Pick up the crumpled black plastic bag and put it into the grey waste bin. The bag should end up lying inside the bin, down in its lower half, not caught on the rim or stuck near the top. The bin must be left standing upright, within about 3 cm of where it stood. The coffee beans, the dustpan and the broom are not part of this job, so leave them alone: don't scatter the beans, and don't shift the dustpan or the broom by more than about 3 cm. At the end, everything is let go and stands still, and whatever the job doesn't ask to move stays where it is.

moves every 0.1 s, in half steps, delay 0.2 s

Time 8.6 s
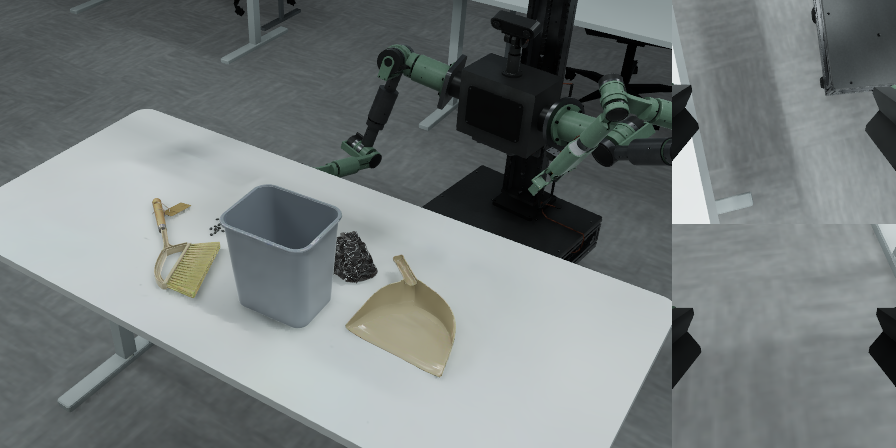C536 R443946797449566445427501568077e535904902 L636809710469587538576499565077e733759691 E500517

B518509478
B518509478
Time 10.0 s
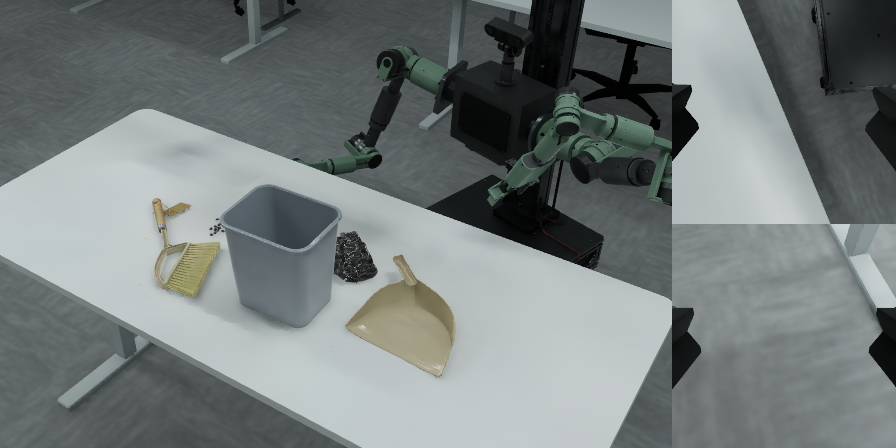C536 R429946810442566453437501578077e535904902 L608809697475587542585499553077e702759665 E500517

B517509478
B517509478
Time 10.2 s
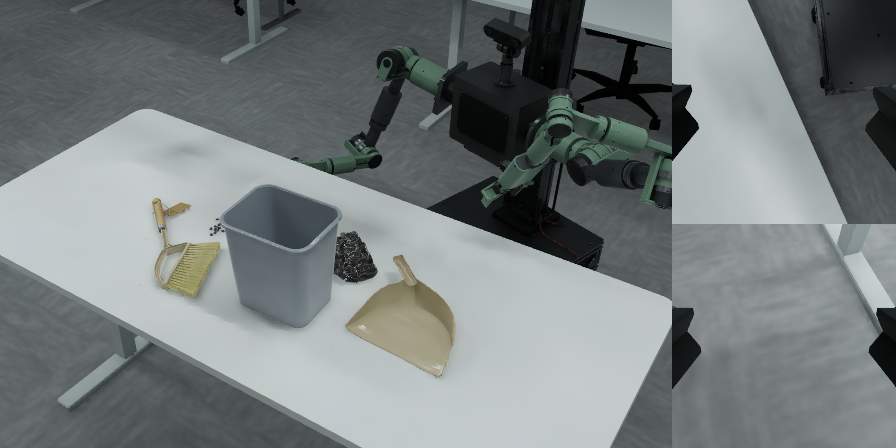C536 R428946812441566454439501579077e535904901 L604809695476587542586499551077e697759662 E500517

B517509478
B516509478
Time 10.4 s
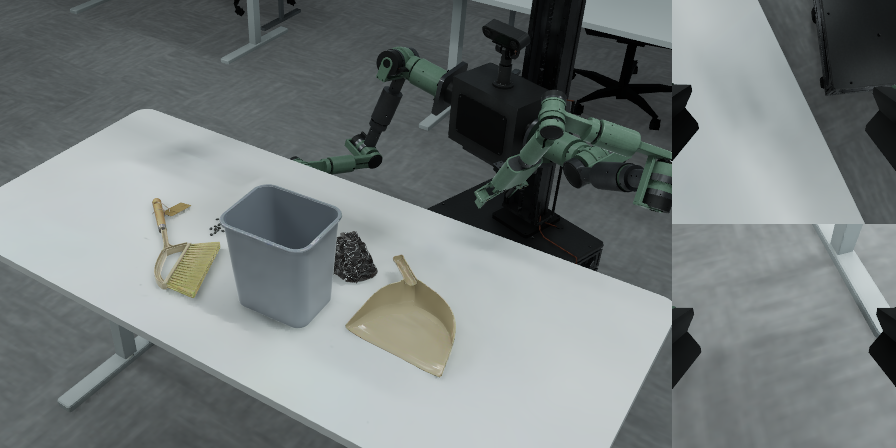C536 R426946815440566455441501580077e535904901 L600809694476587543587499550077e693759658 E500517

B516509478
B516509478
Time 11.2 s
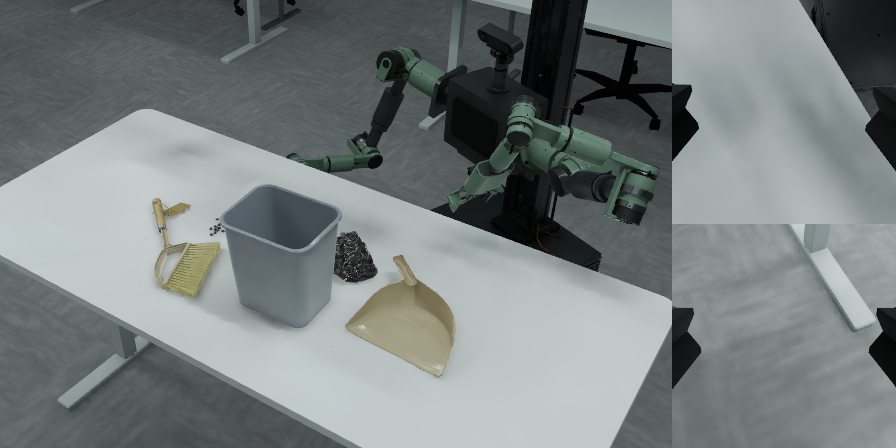C536 R420946823437566460447501585077e536904901 L583809689480587544591499542077e673759646 E500517

B517509478
B516509478
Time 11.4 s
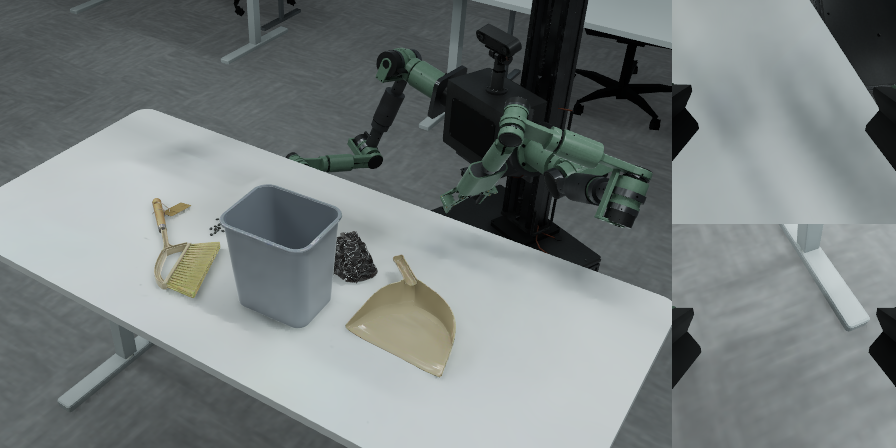C536 R419946826436566461449501586077e536904901 L579809688481587545591499541077e668759643 E500517

B516509478
B517509478
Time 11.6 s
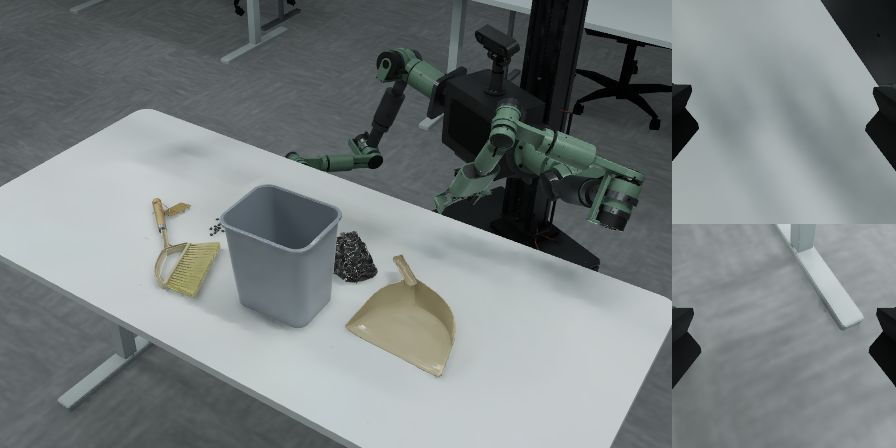C536 R417946828435566463451501587077e536904901 L575809687482587545592499539077e663759641 E500517

B517509478
B517508478
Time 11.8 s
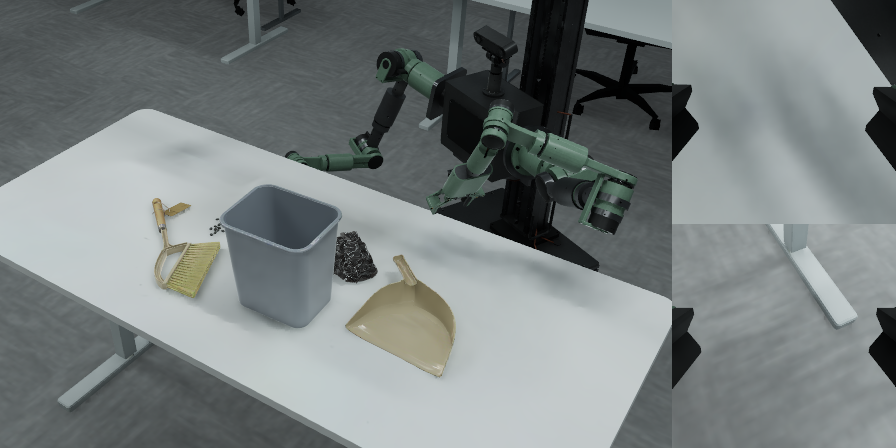C536 R416946830435566464453501588077e537904901 L571809686483587546593499537077e658759638 E500517

B517508478
B517508478
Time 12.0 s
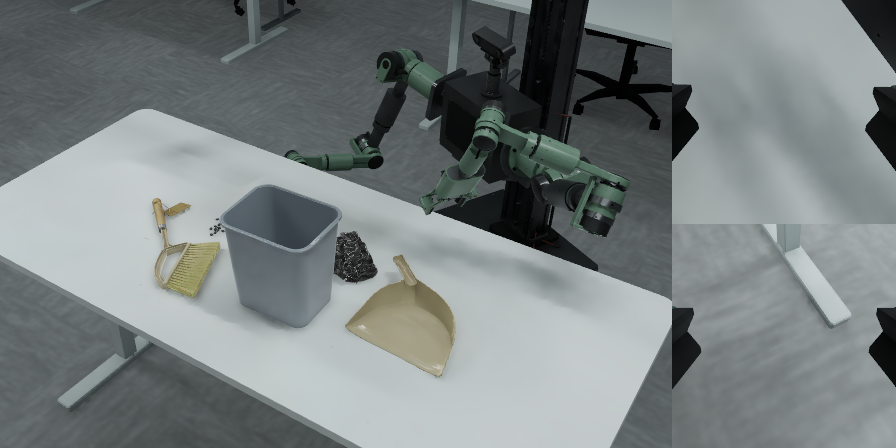C536 R415946832434566465454501589077e537904901 L567809685484587546594499535077e653759635 E500517

B517508478
B518507477
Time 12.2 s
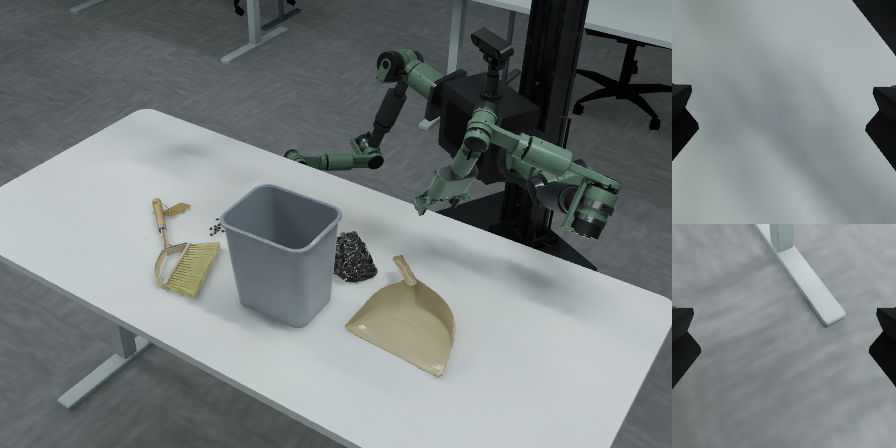C536 R414946835433566467456501590077e537904900 L563809685484587546594499533077e648759633 E500517

B518507478
B518507478
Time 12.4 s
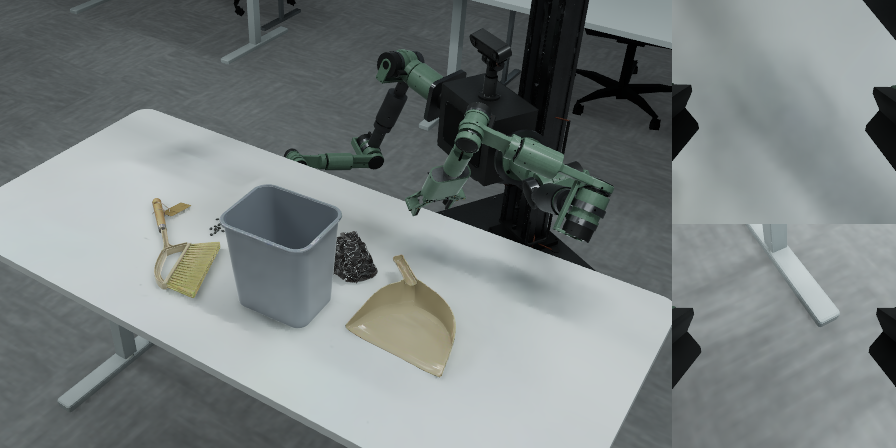C536 R413946837432566468458501591077e537904900 L559809684485587547595499531077e642759631 E500517

B518507478
B518507478
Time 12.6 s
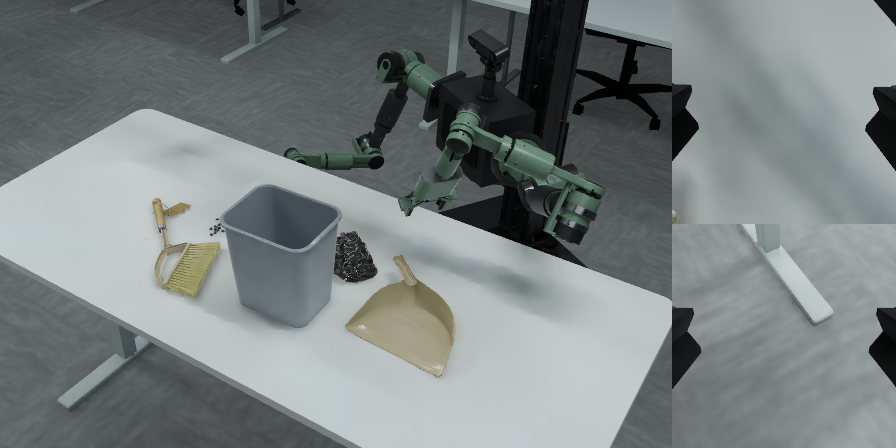C536 R412946840432566469460501592077e538904900 L554809684486587547596499529077e637759628 E500517

B518507478
B518506478
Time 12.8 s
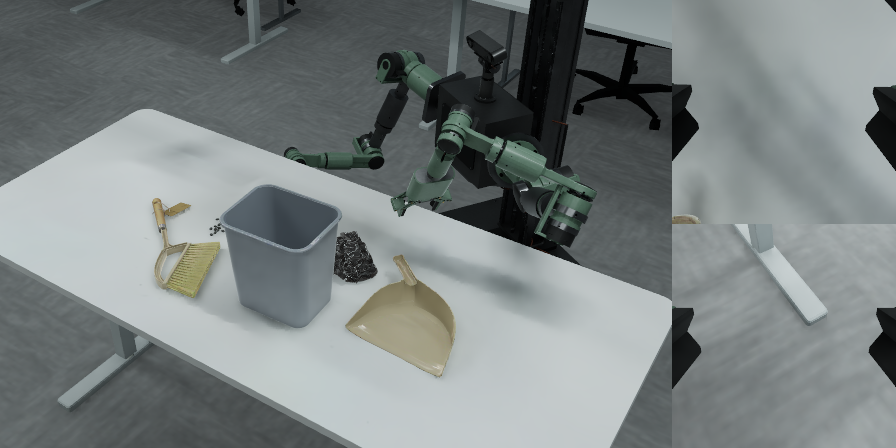C536 R411946842431566471462501592077e538904900 L550809683487587547596499527077e632759626 E500517

B518506478
B518506478
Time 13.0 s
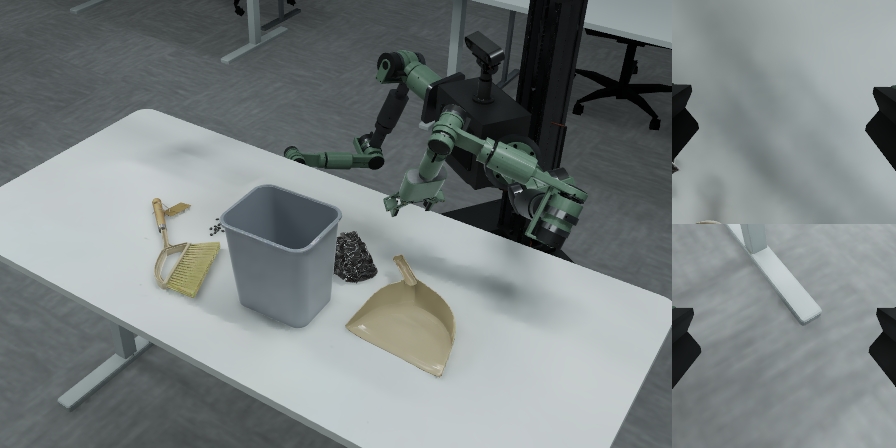C536 R410946844431566472464501593077e538904900 L546809683488587547597499525077e626759624 E500517

B518507478
B518507478
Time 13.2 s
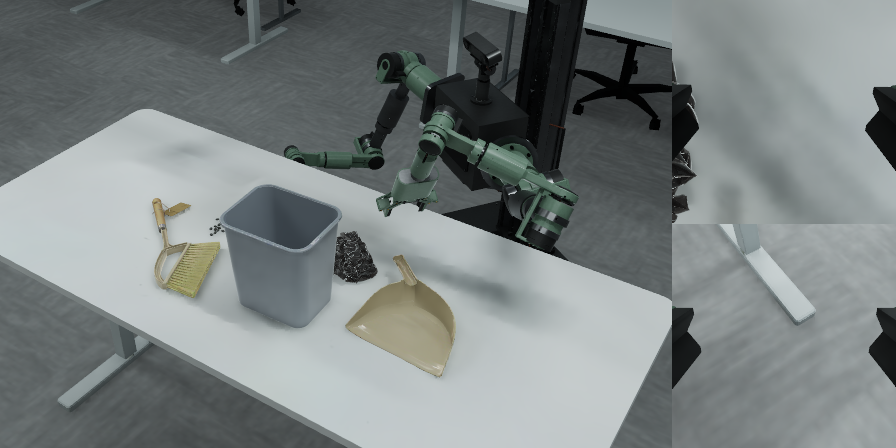C536 R409946847430566474465501594077e538904900 L542809683489587548597499523077e621759623 E500517

B518507478
B518507478
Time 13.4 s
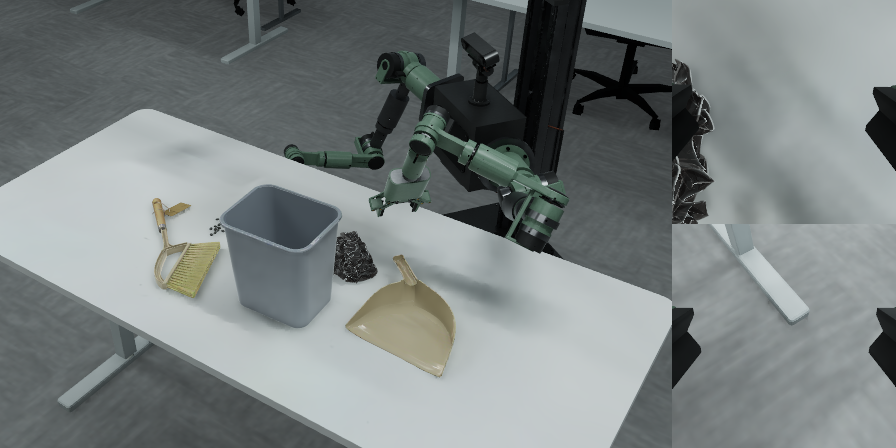C536 R408946850430566475467501595077e538904900 L537809683490587548598499521077e615759621 E500517

B518507478
B518507478
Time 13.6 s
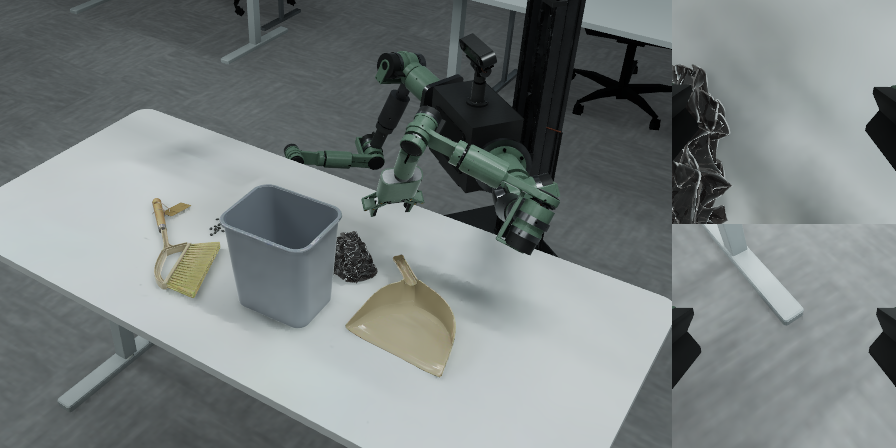C536 R407946852429566476469501595077e538904900 L533809682491587548598499519077e610759619 E500517

B519507478
B519507478
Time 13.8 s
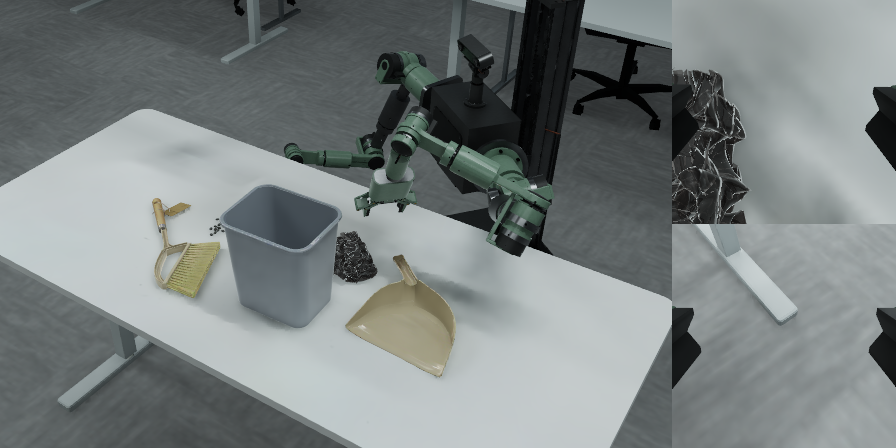C536 R406946855429566478471501596077e538904899 L529809682492587548598499517077e604759618 E500517

B519507478
B518507477
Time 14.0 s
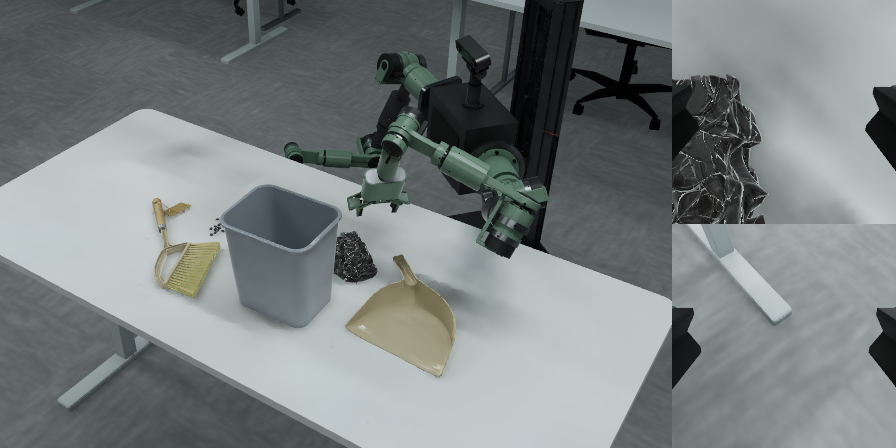C536 R405946857428566479473501596077e538904899 L525809683493587548599499515077e599759616 E500517

B518507478
B513505483
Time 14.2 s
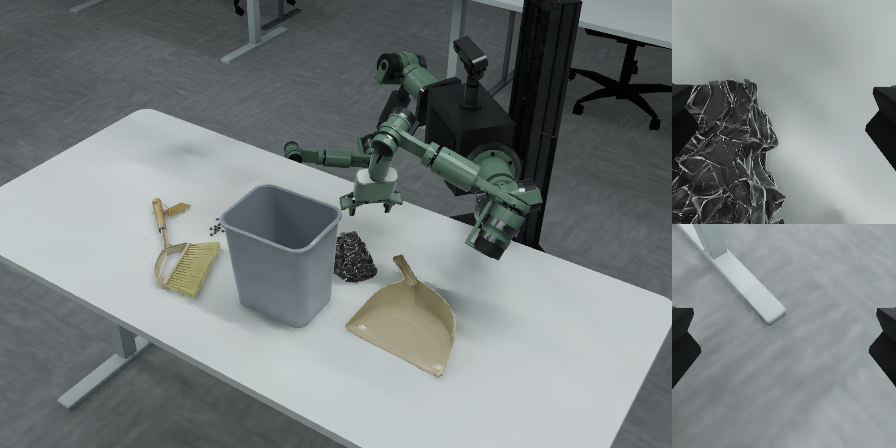C536 R404946860428566481475501597077e538904899 L520809683494587548599499513077e593759615 E500517

B509503489
B505501494
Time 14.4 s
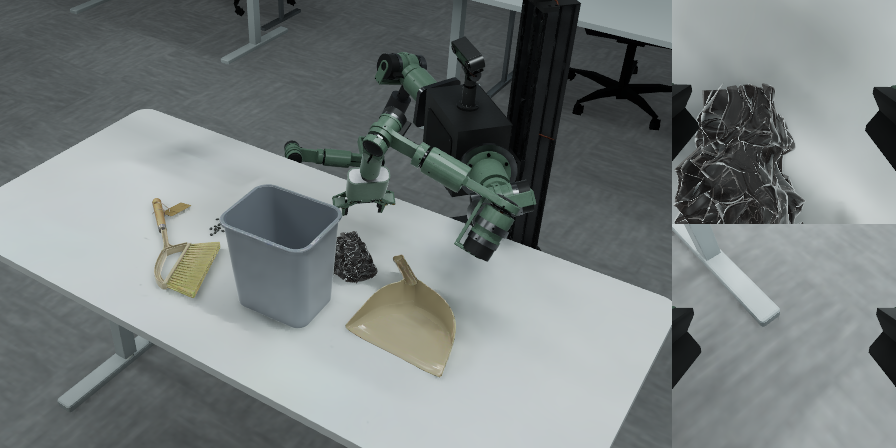C536 R404946862427566482477501597077e539904899 L516809683495587549599499511077e588759614 E500517

hold
hold
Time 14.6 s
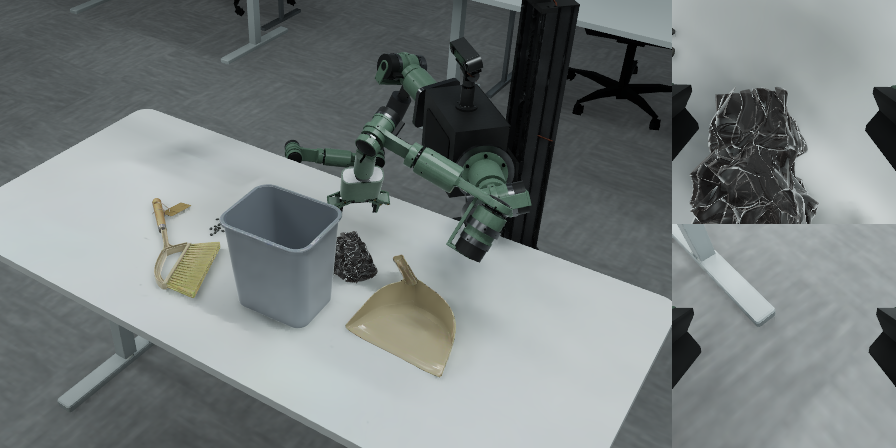C536 R404946864427566483478501598077e539904899 L514809683496587549599499510077e585759613 E500517

hold
hold
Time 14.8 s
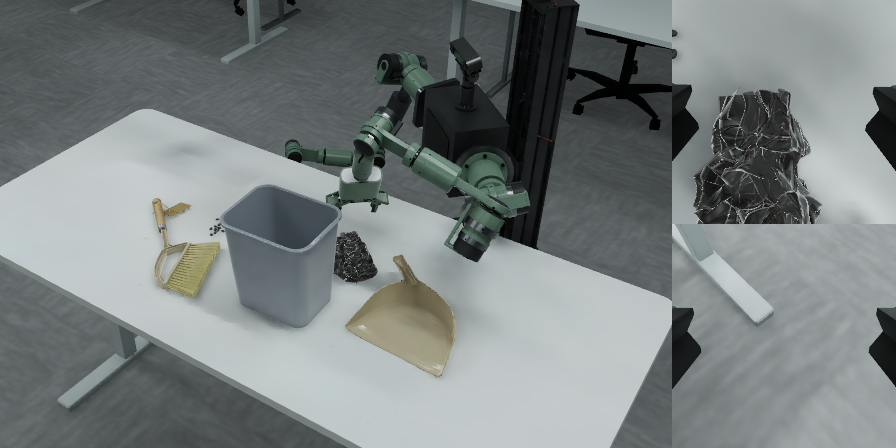C536 R404946864427566483478501598077e539904899 L514809683496587549599499510077e585759613 E500517

hold
E705499
E705499
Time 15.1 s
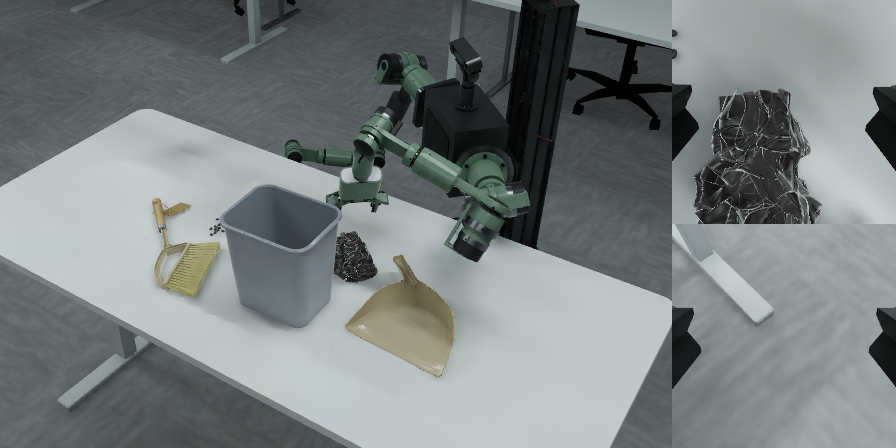C536 R404946864427566483478501598077e539904899 L514809683496587549599499510077e585759613 E504517

E661500
E591500
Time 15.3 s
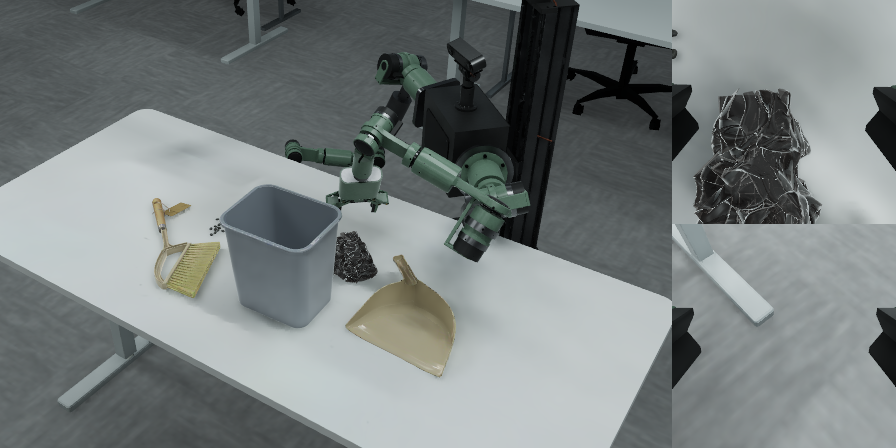C536 R404946864427566483478501598077e539904899 L514809683496587549599499510077e585759613 E522517

E526500
hold
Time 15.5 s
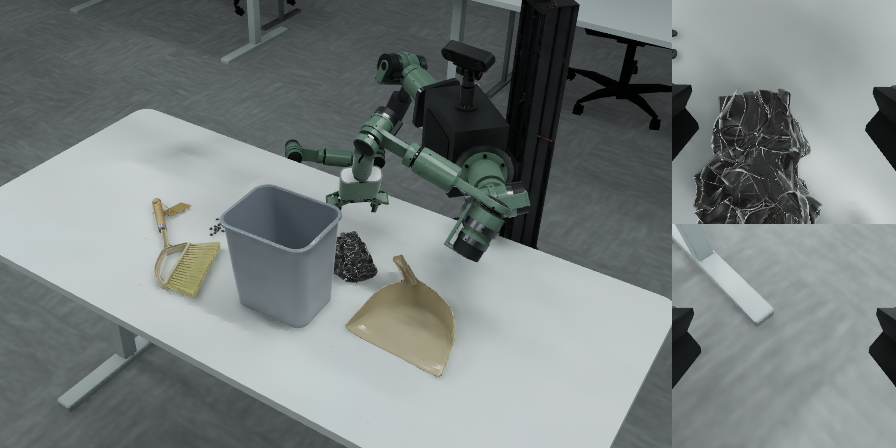C536 R404946864427566483478501598077e539904899 L514809683496587549599499510077e585759613 E538517

hold
L487526500492498499500e490492507
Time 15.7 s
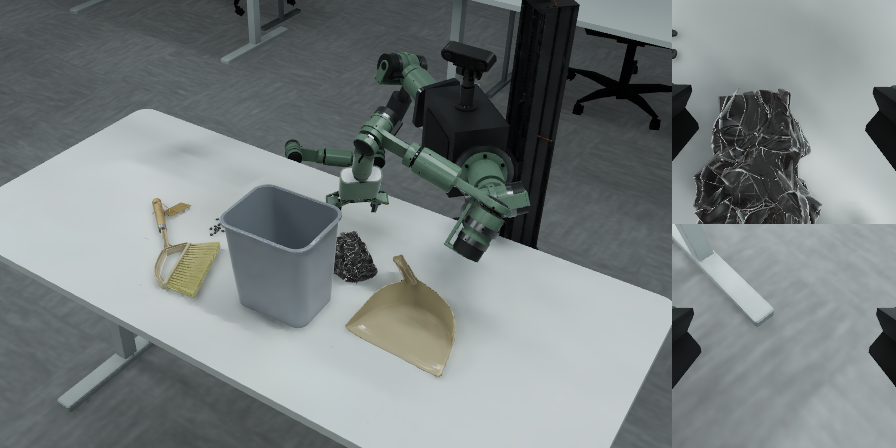C536 R404946864427566483478501598077e539904899 L514809683496587549599499510077e585759613 E541517

L465574496476496498500e471476524
L465584496473496497500e464474529
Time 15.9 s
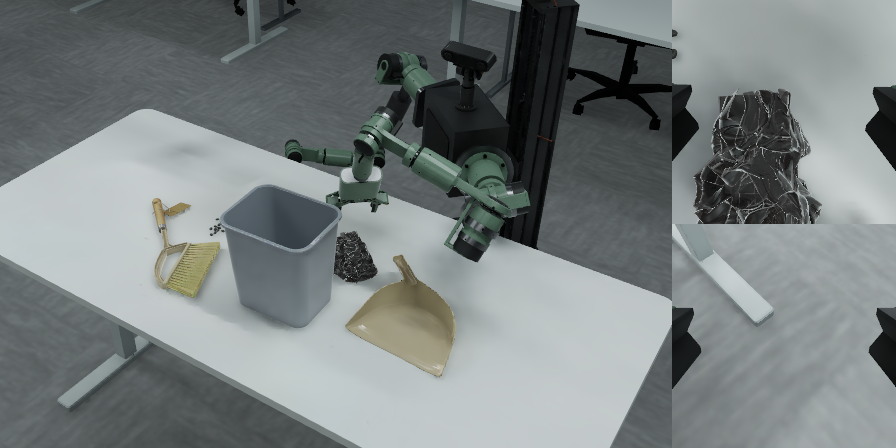C536 R404946864427566483478501598077e539904899 L513810683495588547599500511077e583758615 E541517

L485546496486498498500e481488514
L499510498
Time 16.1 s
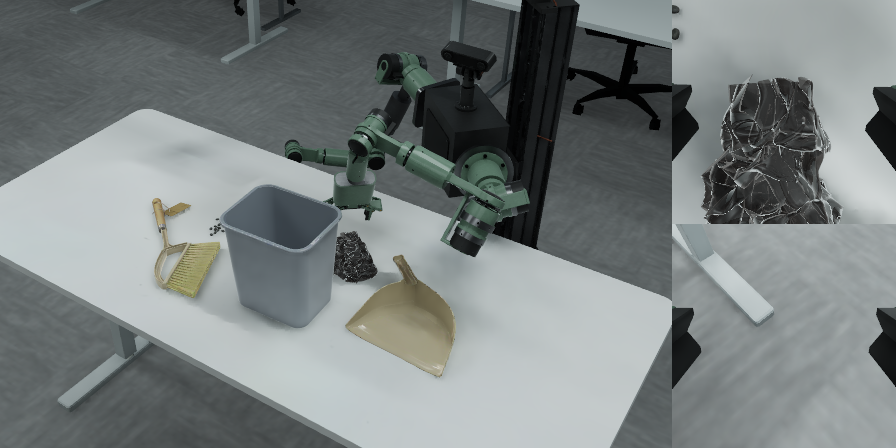C536 R404946864427566483478501598077e539904899 L509820683495593537599500513077e581756617 E541517

L500500500
hold
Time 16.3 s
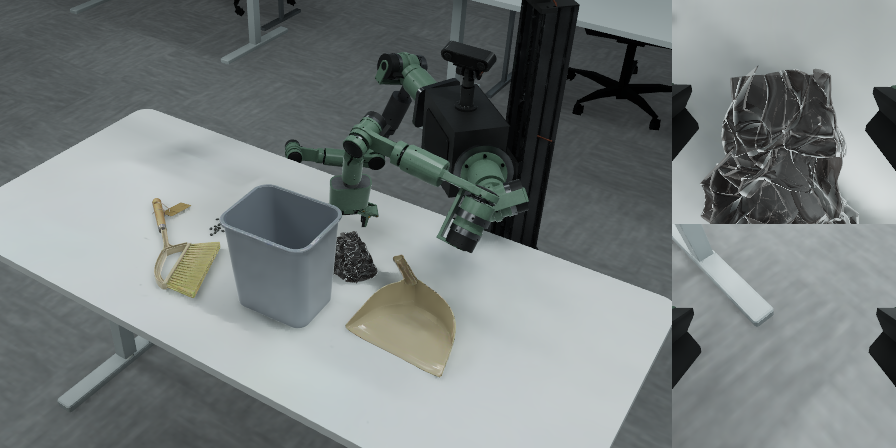C536 R404946864427566483478501598077e539904899 L508821683495593536599500513077e579755618 E541517

hold
L500512500
L500524503
L500526503
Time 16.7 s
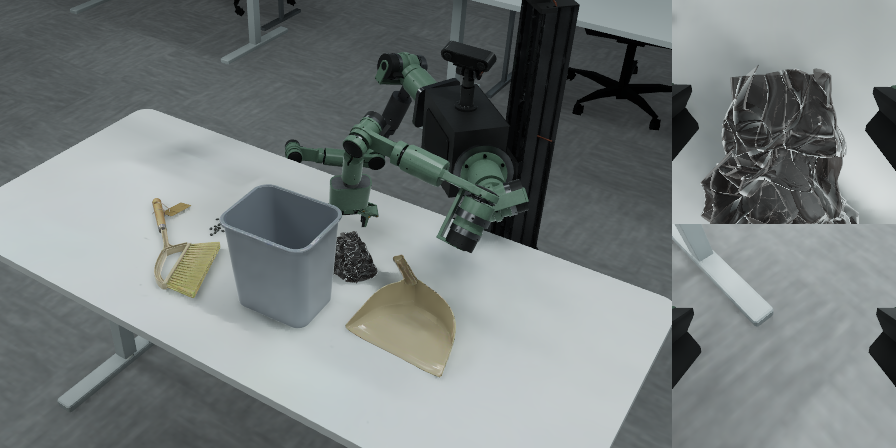C536 R404946864427566483478501598077e539904899 L508822683495593536599500513077e579755617 E541517

L500524503
L500522503
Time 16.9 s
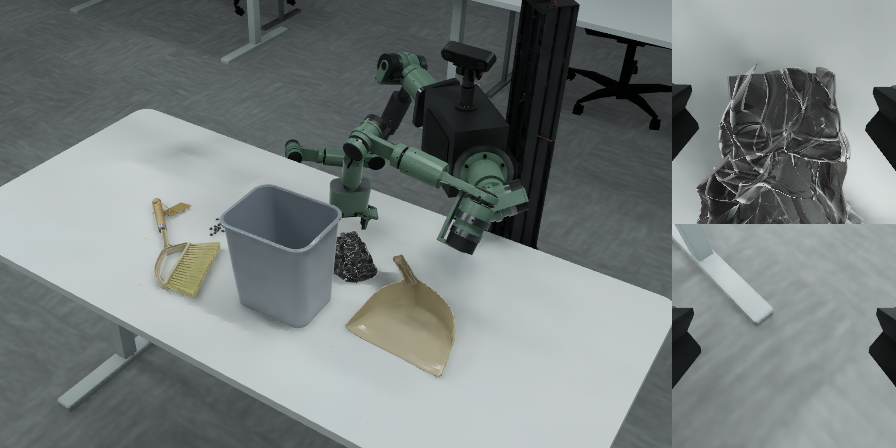C536 R404946864427566483478501598077e539904899 L508825683495593536599500513077e579756617 E541517

L498518501
L498514501
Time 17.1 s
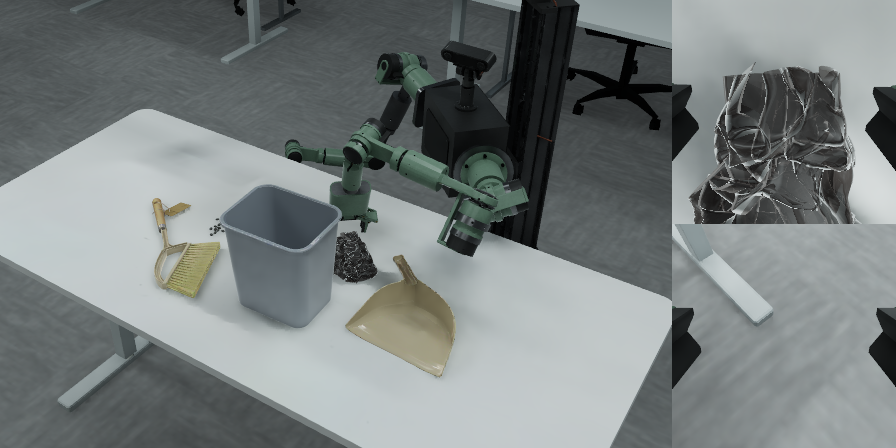C536 R404946864427566483478501598077e539904899 L508827684495593536599500513077e579757616 E541517

L498514501
L500514503
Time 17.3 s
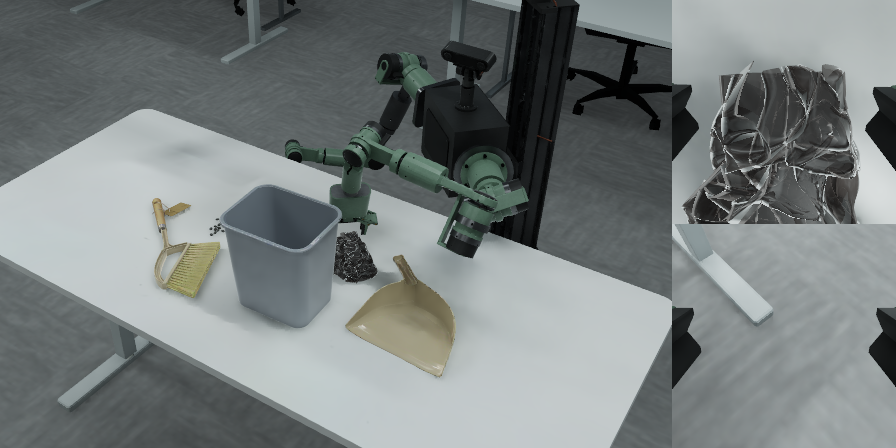C536 R404946864427566483478501598077e539904899 L508828684495593536599500513077e579757616 E541517

L501514502
L500512500
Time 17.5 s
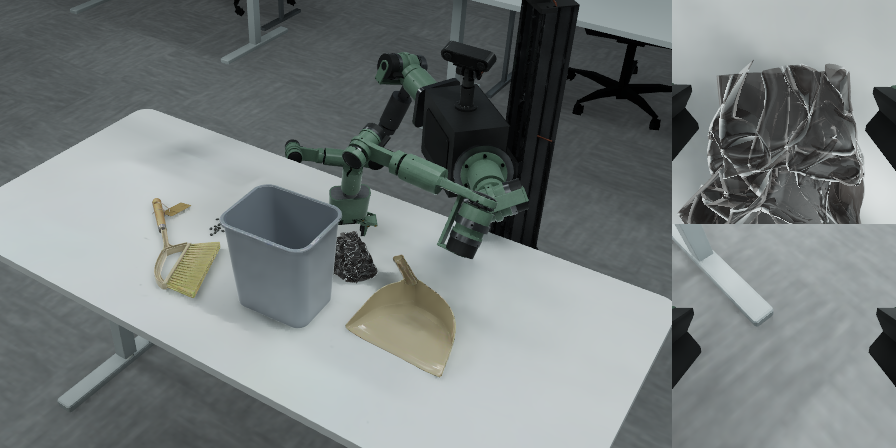C536 R404946864427566483478501598077e539904899 L508830684495593536599500513077e578758616 E541517

L498510501
L500508503
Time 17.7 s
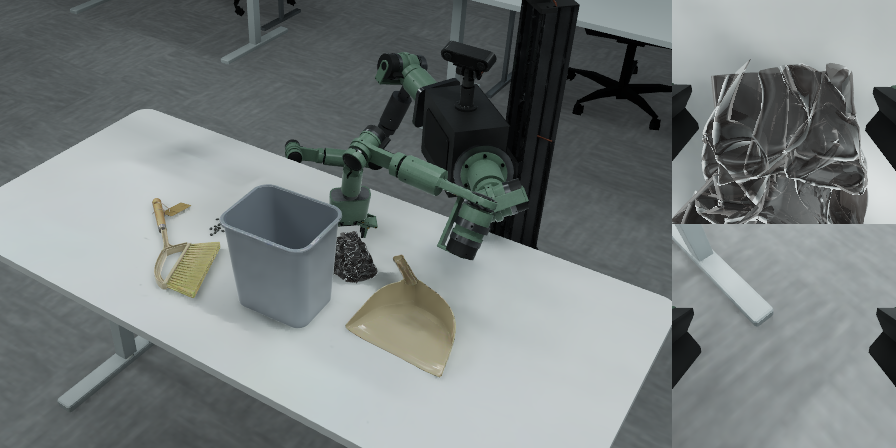C536 R404946864427566483478501598077e539904899 L508831684495593536599500513077e578758616 E541517

L500510503
L498510501
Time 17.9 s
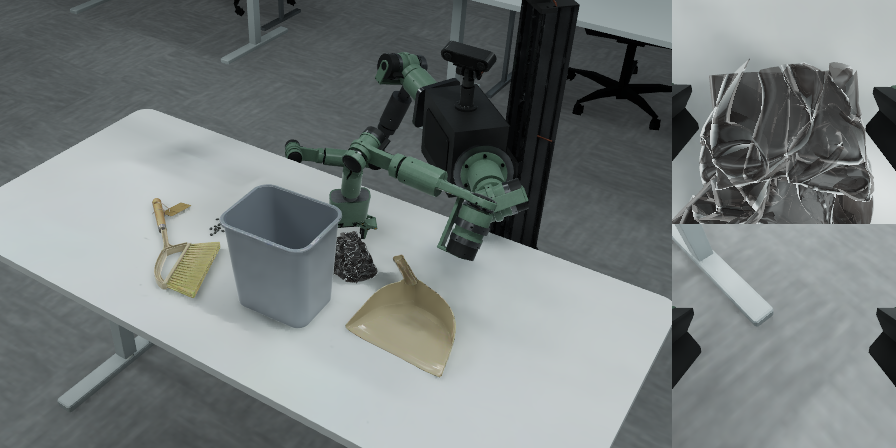C536 R404946864427566483478501598077e539904899 L508832684495593536599500513077e578759615 E541517

L500508500
L500508500
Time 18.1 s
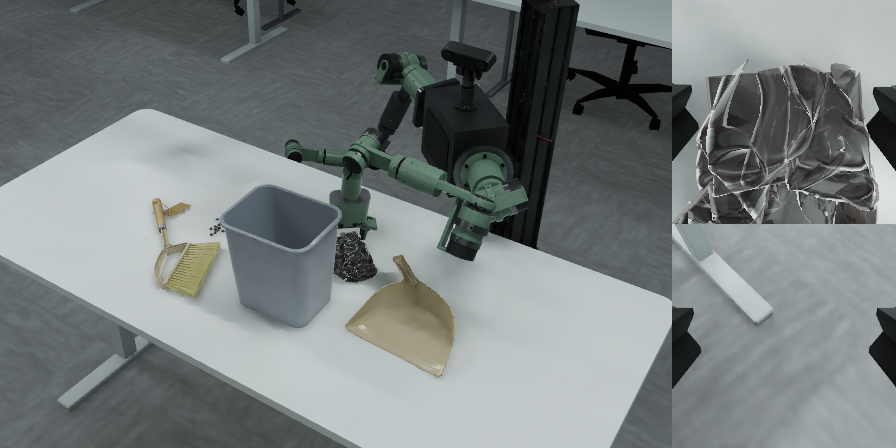C536 R404946864427566483478501598077e539904899 L508833685495593536599500513077e578759615 E541517

L498508501
L500510503
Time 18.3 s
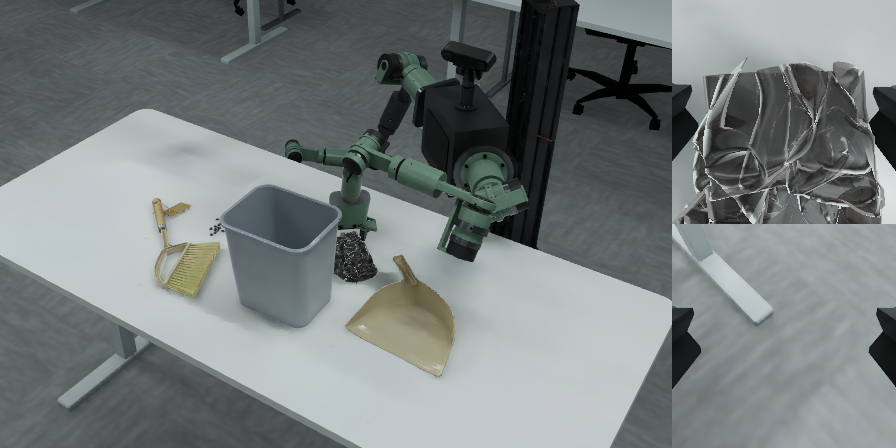C536 R404946864427566483478501598077e539904899 L508834685495593536599500513077e578759615 E541517

L501510502
L500508500
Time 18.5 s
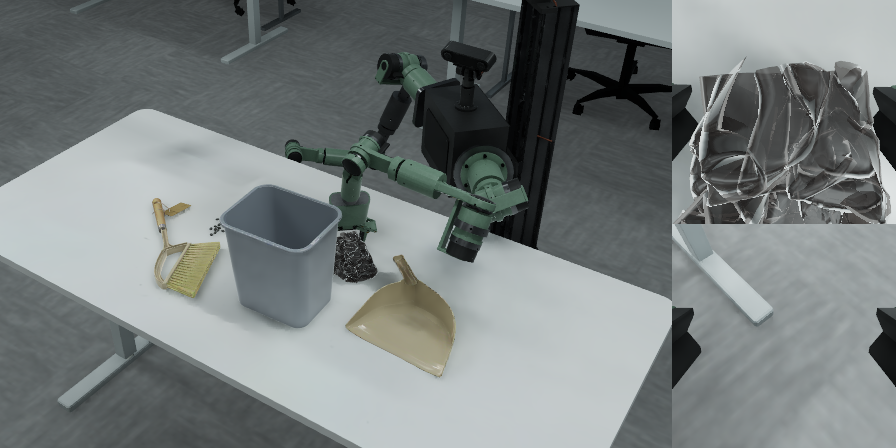C536 R404946864427566483478501598077e539904899 L508835685495593536599500513077e578759615 E541517

L500508500
L500506500
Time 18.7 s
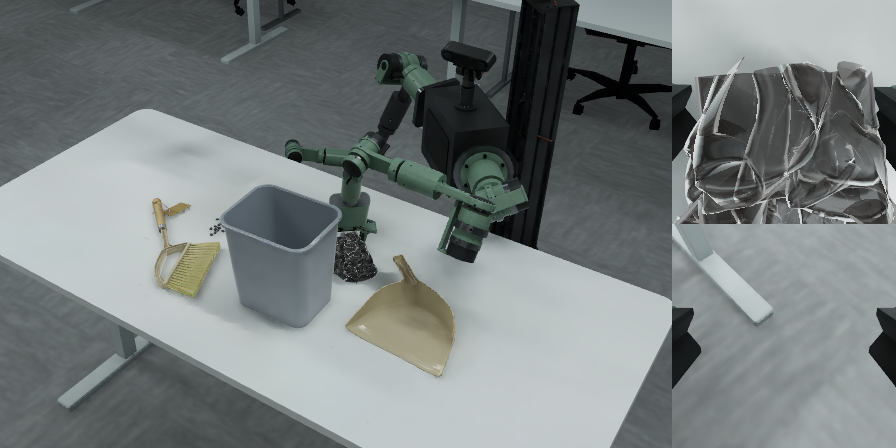C536 R404946864427566483478501598077e539904899 L508836685495593536599500513077e578760615 E541517

hold
hold
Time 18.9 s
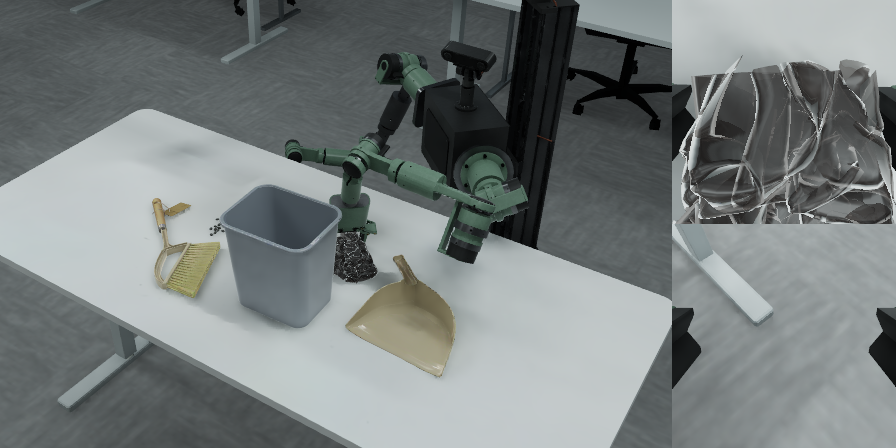C536 R404946864427566483478501598077e539904899 L508836685495593536599500513077e578760615 E541517

hold
hold
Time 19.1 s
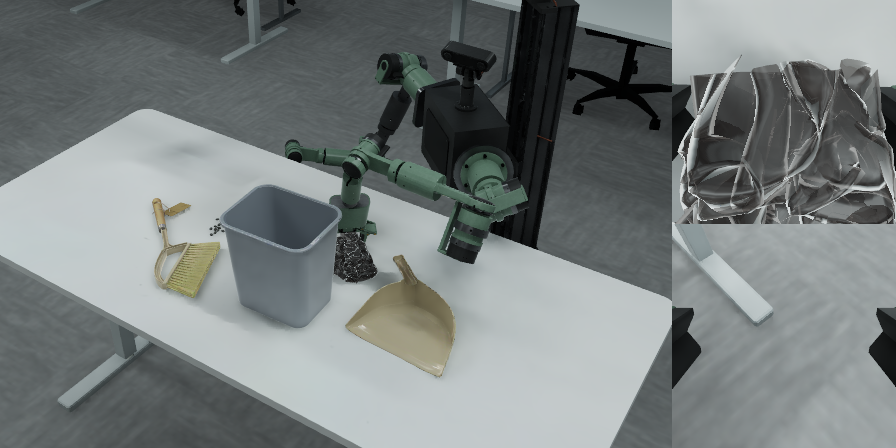C536 R404946864427566483478501598077e539904899 L508836685495593536599500513077e577760615 E541517

L500500500502500499495
L498500501502500499495
L501500502500500500495
L500500500500500500493
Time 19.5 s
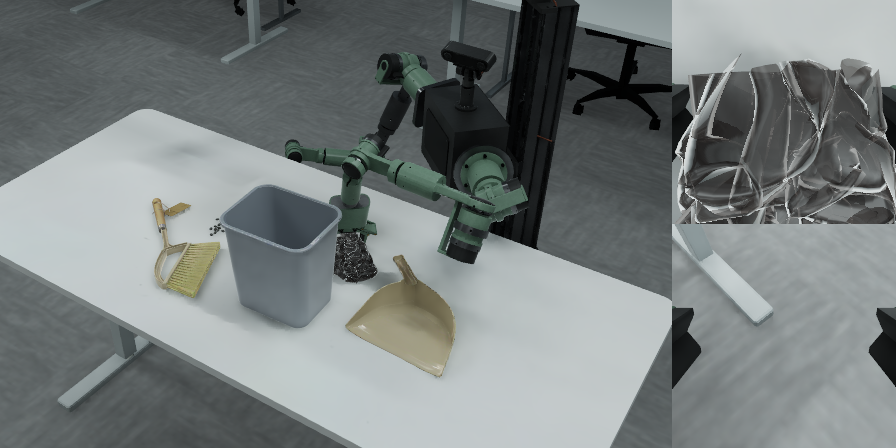C536 R404946864427566483478501598077e539904899 L508837685496593536599500513074e577760615 E541517

L500500500500500500493
L500500500500500500495
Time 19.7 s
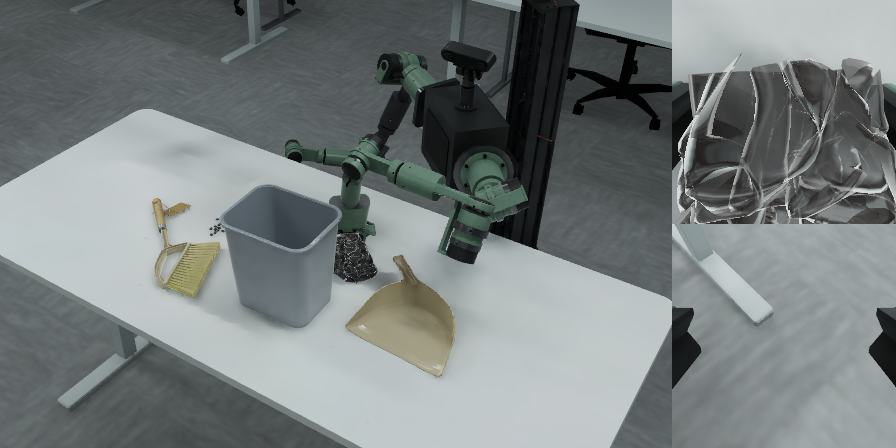C536 R404946864427566483478501598077e539904899 L508837685496593536599500513072e577760615 E541517

L500500500500500500493
L500500500500500500495
